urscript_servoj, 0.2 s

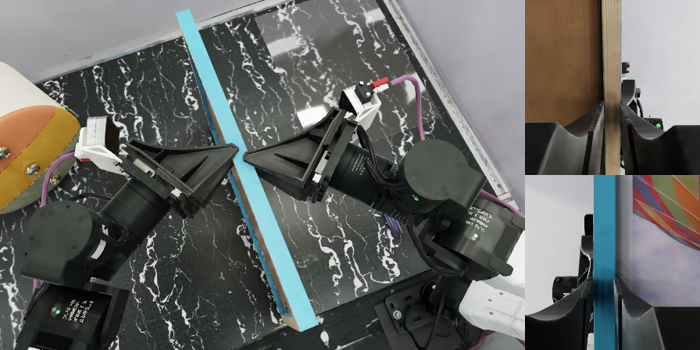R joints 35 60 49 6 -7 92, 282 -45 344, 75 65 -7, -6 -4 -100, 20. L joints -32 78 61 12 25 -90, 302 -6 345, 55 -83 -6, 6 -3 100, 15. Camera 142 2 757, 27 -10 -96, -35 -94 0
servoj([0.6050, 1.0396, 0.8583, 0.0996, -0.1180, 1.5976]) # right
rq_move(196) # right
servoj([-0.5671, 1.3560, 1.0720, 0.2063, 0.4334, -1.5712]) # left
rq_move(211) # left

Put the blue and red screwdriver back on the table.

servoj([0.4399, 0.9271, 0.7870, 0.0526, -0.3760, 1.5485]) # right
rq_move(255) # right
servoj([-0.6808, 1.4587, 1.1511, 0.2770, 0.2840, -1.5626]) # left
rq_move(255) # left
